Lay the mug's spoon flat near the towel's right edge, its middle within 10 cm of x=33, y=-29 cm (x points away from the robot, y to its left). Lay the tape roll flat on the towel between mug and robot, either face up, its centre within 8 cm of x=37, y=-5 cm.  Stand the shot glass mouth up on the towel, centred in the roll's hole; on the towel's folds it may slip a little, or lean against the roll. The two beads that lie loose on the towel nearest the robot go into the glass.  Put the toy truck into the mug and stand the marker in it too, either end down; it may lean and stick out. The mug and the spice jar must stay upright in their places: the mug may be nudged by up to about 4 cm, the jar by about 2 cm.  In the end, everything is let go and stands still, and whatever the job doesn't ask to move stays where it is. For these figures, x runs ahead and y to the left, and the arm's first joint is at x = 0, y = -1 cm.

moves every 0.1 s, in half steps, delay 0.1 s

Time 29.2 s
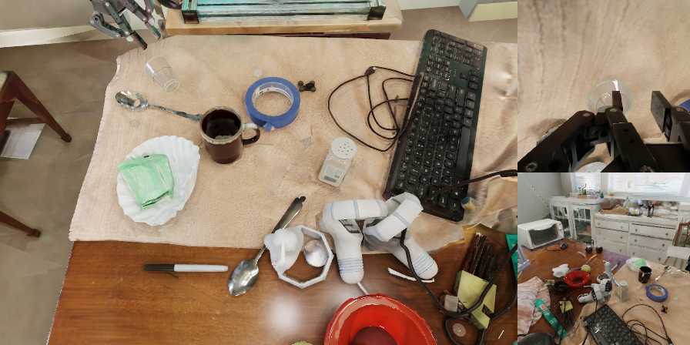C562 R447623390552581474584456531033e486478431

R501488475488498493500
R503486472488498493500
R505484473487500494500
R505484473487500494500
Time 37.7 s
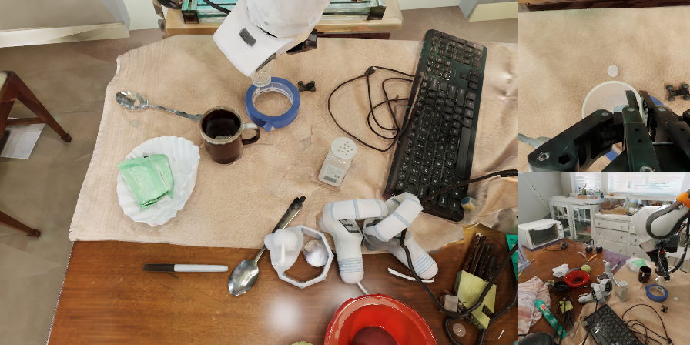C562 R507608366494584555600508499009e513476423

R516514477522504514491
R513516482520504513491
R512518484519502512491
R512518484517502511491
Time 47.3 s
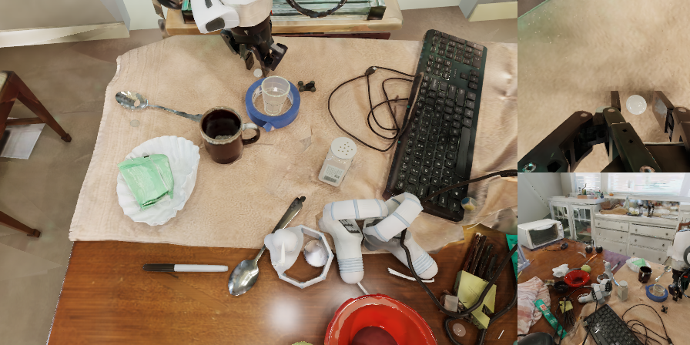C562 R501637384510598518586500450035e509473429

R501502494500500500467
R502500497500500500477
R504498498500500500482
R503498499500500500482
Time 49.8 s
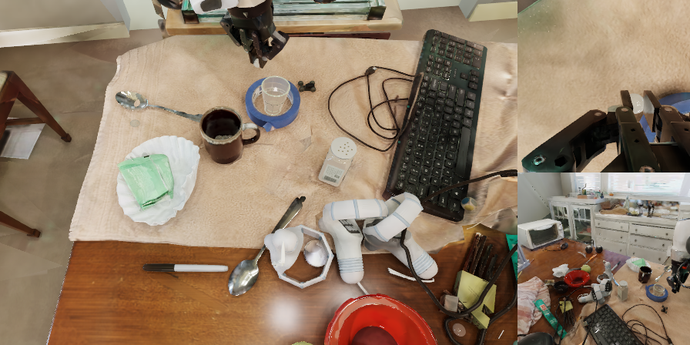C562 R502624377510599513585499447018e511470442

R532448440476516516490
R529476442481514516490
R521494452484510514490
R513512461488508511490
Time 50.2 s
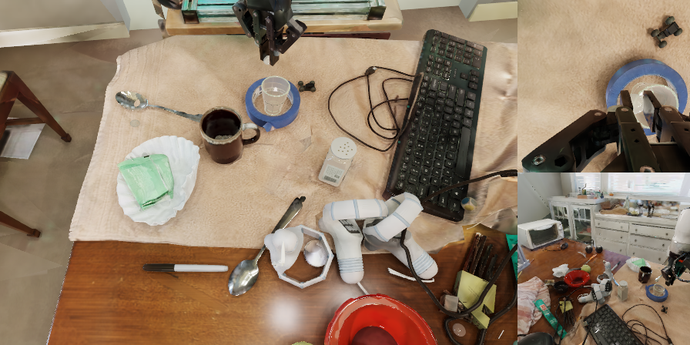C562 R507614368504600500580497440018e513469452

R506524468492504509490
R501532472495504509490
R500534477496502507490
R500532477497502505490
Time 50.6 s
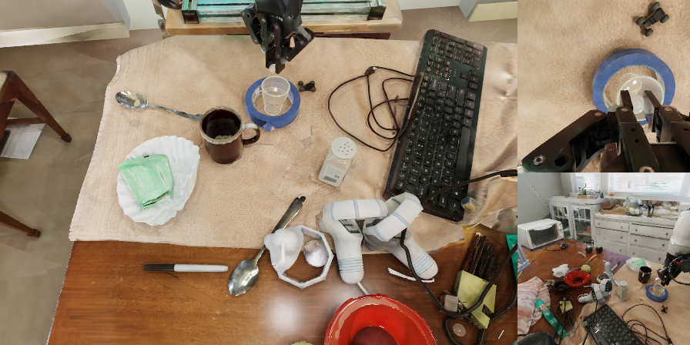C562 R509616364501600495578496437018e514469449

R499528476497502505490
R497524475497500505490
R497522475497500505490
R496520476
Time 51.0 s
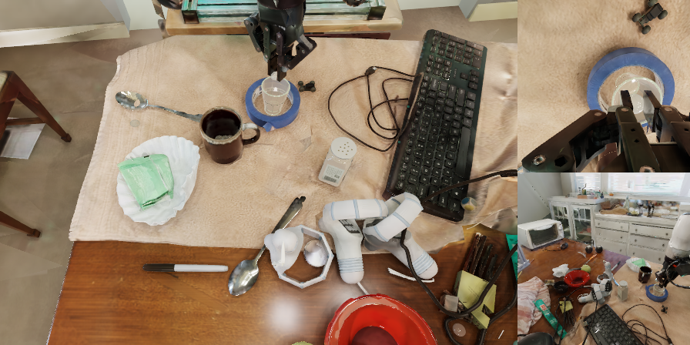C562 R510619362500600493577496436018e514469445

R497516479
R494514482
R493510484
R492508486
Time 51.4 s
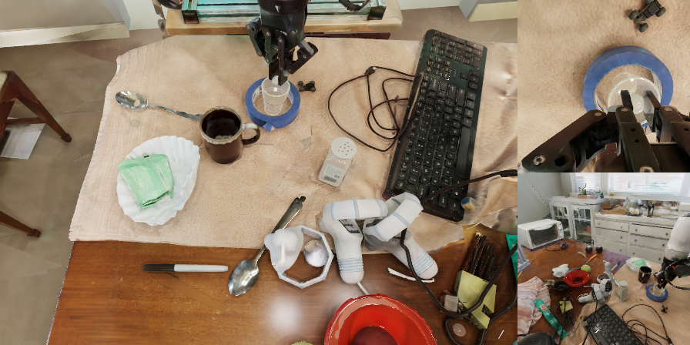C562 R510620361500600493577496436018e513470443

R492508486
R492508486
R493508489
R495506492
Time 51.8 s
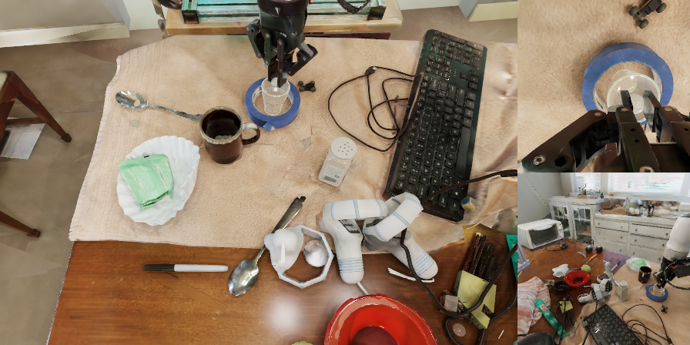C562 R510620360499600493577496436018e513470442

R498504496
hold
hold
hold
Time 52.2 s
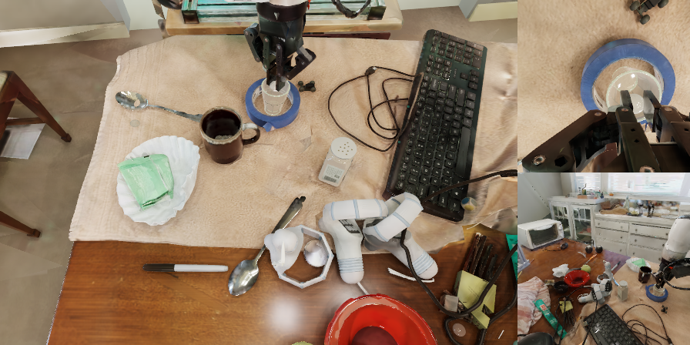C562 R509621359498600493577497436018e513470440

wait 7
R500506500
R500516500
R500516500
R501516503
R500512504502500501514
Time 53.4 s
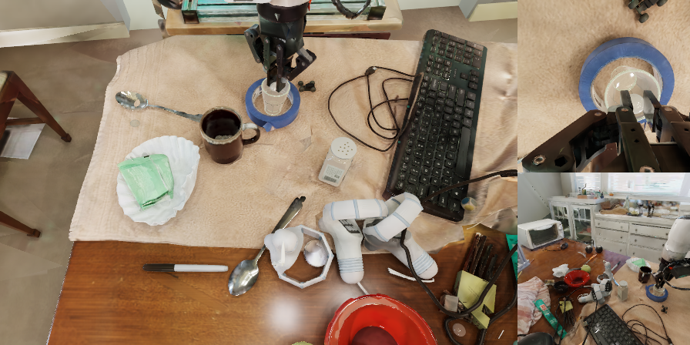C562 R509622359498600492577497436018e513470439

R498510503502500501505
R499508502500502500505
R499508502
R500490504
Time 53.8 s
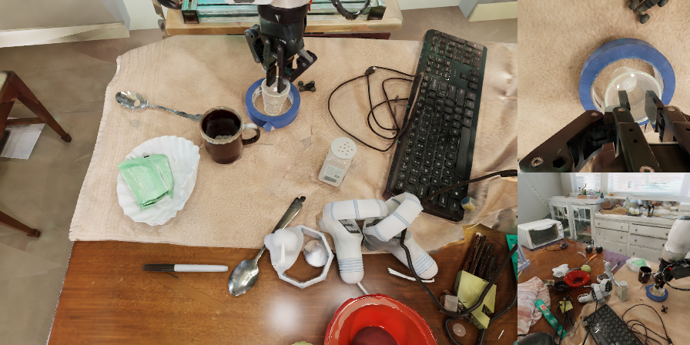C562 R509622359498600492577497436022e513470439

R501470506
R479448503503492499513
R456426503503486499513
R430440499503478499511
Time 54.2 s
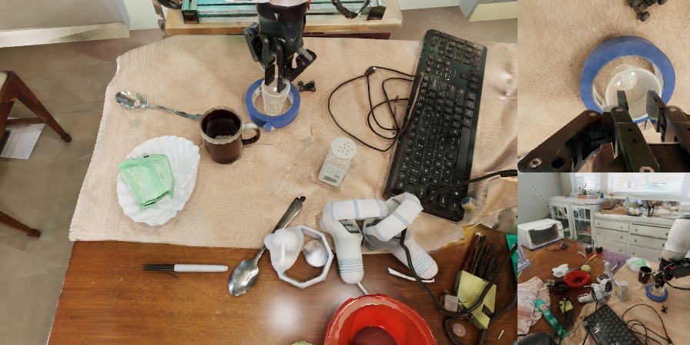C562 R508620359497600492578497437030e513470440

R413460496504474498500
R409486495506474499500
R408504493507472497500
R410514489508470495500
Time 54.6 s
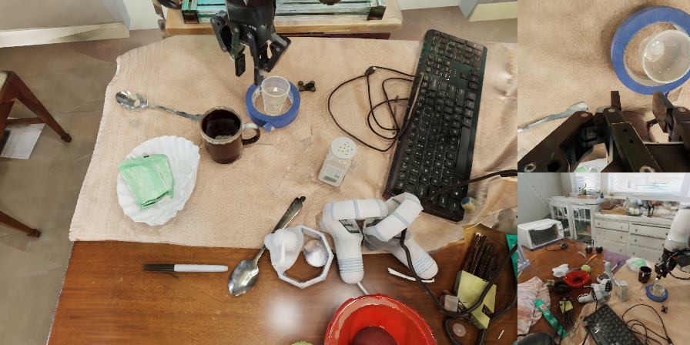C562 R495615358497600492584498446036e511470444

R412520486509470496500
R410522482509470496500
R409524479509470496500
R410522477508470495500
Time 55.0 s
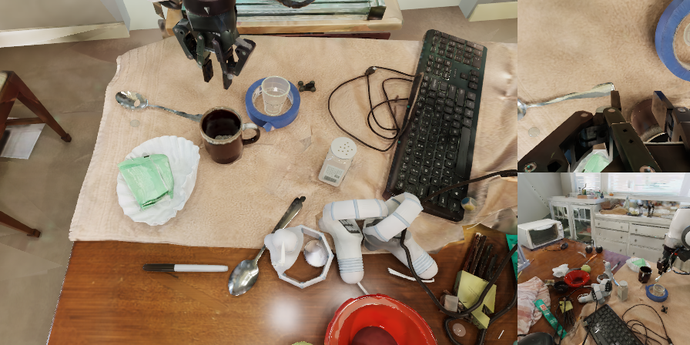C562 R481617357497600493591500459036e508471439

R409522479508470495500
R408522478508470495500
R410522477508470495500
R409522476508470495500
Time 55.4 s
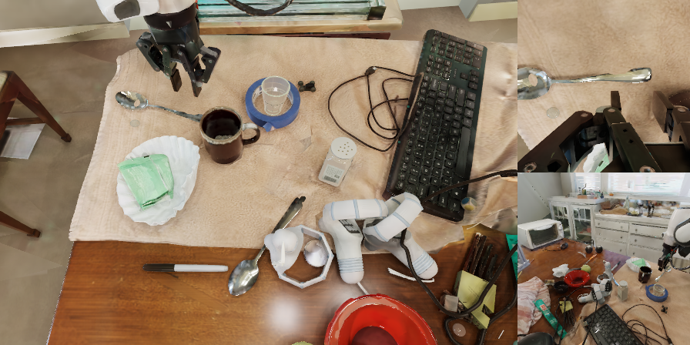C562 R467620355497600495596501472036e504473432

R409522476508470495500
R415520478508472495500
R437516480506478494500
R449514480506482494500
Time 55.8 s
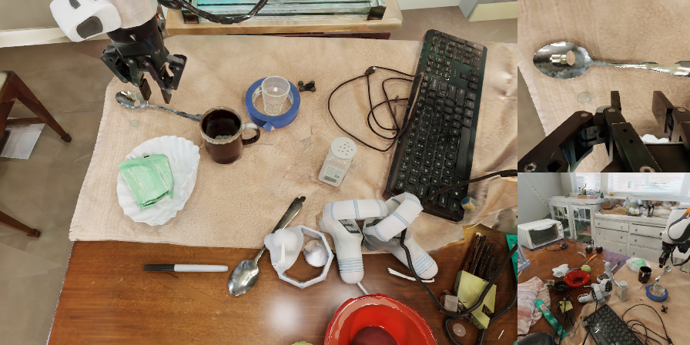C562 R453623353497600497599502485036e499477425

R458510481504482493500
R462508481503484495500
R466506486503486495500
R472504488503488495500
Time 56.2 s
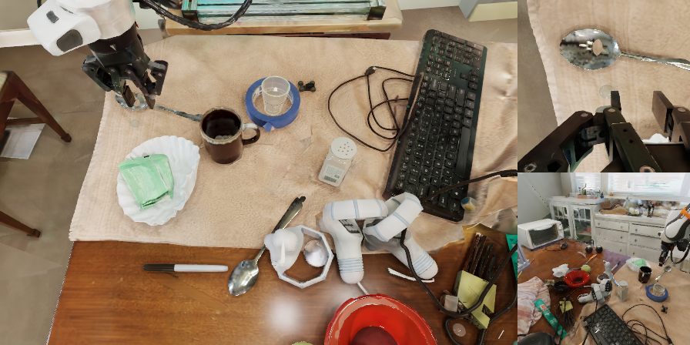C562 R446625351497600499600503492036e495479421

R479502489501490494500
R481500488501490494500
R483500489501492494500
R483500489501492494500
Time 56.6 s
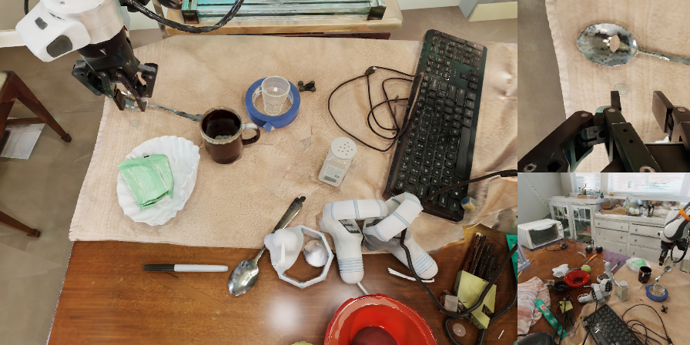C562 R442626351497600499600503496036e494481419

R486500489501492494500
R492498490501494494500
R496498491501496494500
R503496492501496494500
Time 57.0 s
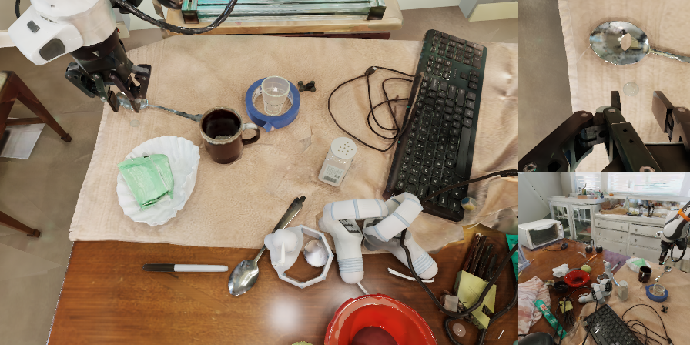C562 R439627350497600499600503499036e492482418

R504496493501496494500
R504494493501496494500
R504494493501498494500
R503494492
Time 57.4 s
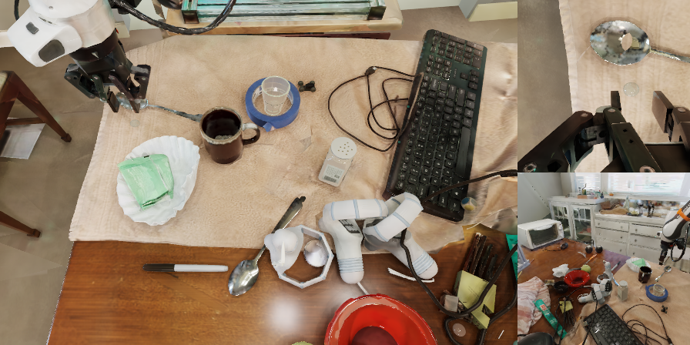C562 R440627350498600500600502499036e492482418

R501496494
hold
hold
hold
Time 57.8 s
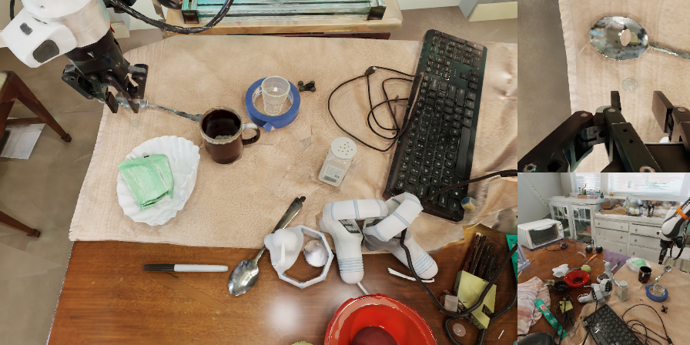C562 R439626349500600500600500500036e492482418

hold
hold
hold
hold
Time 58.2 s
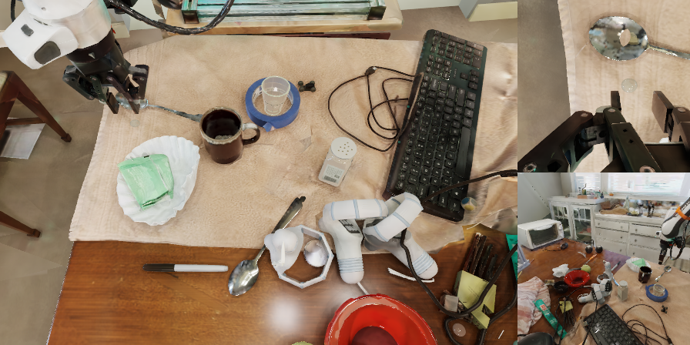C562 R440627349500600500600500500036e492482417

hold
R500518500
R502532501
R500542500
R498544496
R495540492
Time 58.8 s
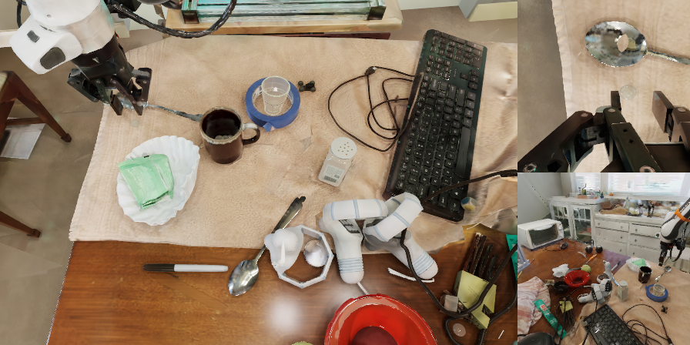C562 R440630351501600501600499499036e492483416

R496532491
R497526489
R497520489
R498518487
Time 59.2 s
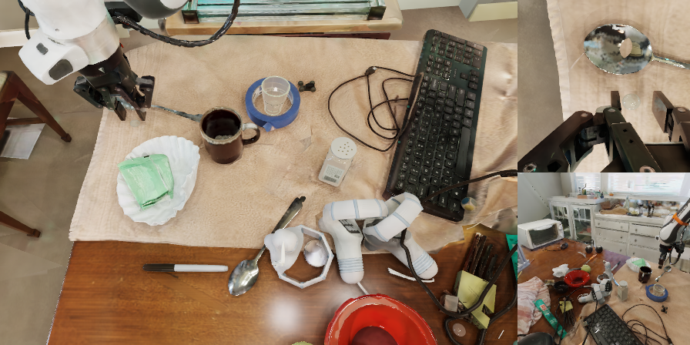C562 R440634351501600502600499499036e491486413

R498520487
R498518487
R500514488
R500510488
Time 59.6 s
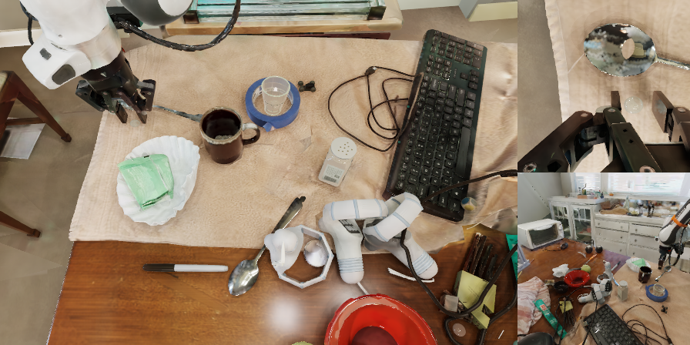C562 R440636351501600502600499499036e490487412

R500506488
R500504488494498501500
R500504488494498501500
R500504493
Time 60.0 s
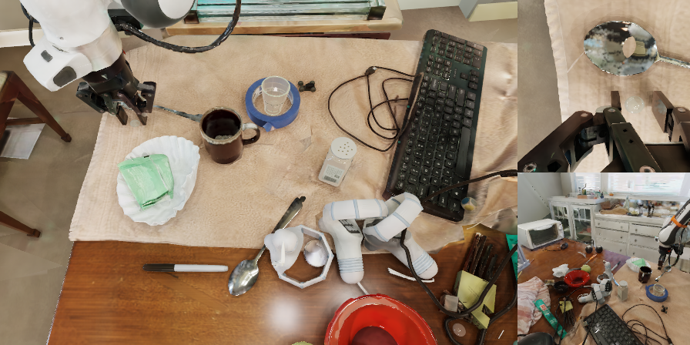C562 R440637350500600501600500500036e490487411

R499504497497498501464
R497502501500500500464
R498500503500500500467
R497500505500500500477
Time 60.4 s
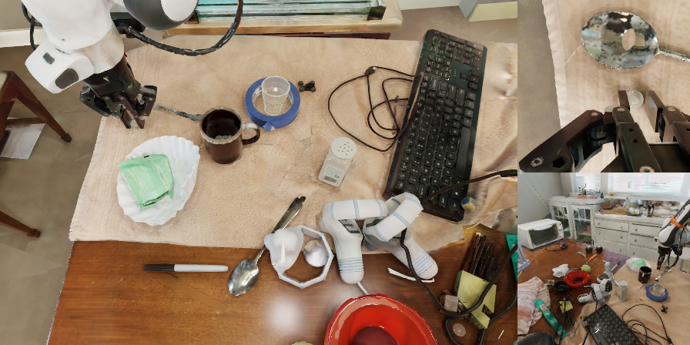C562 R440637349500600500600500500020e490487411

R497502505500500500482
R497500505500500500482
R500500504500500500482
R500500504
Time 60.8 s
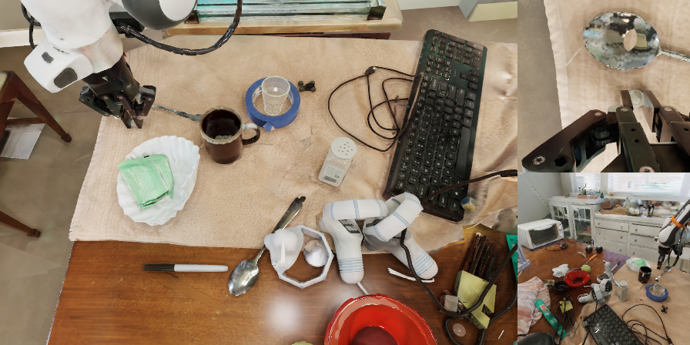C562 R440637349500600500600500500018e489487411

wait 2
R504500500
R504500500
R504500500
R504500500
R504500500
R504500500
R504500500
R504500500
R504500500
R504500500
R504500500
R504500500
R504500500
R504500500
R504468500
R503438502
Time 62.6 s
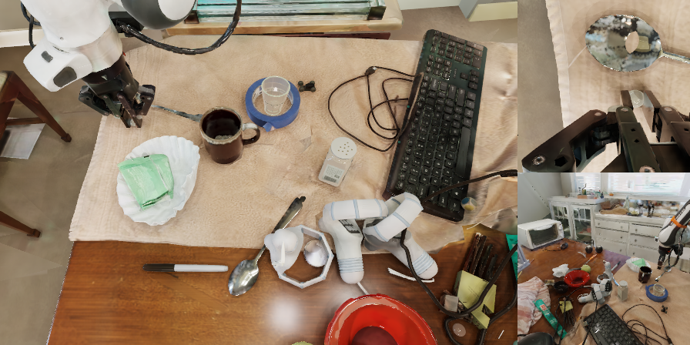C562 R440637349500600500600500500018e489487412

R518404504
R533374511
R553380521501504503490
R570398527
